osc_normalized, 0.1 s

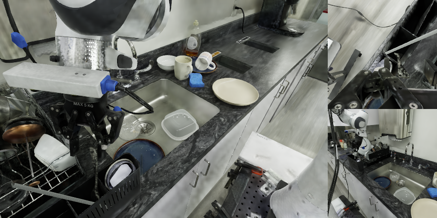R 447 355 246, -20 36 -91, 89 46 -1, 53. Camera 194 445 565, 45 -61 -66, -79 -62 3

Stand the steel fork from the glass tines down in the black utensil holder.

[0.014, -0.024, 0.093, -0.004, 0.001, 0.002, -0.86]
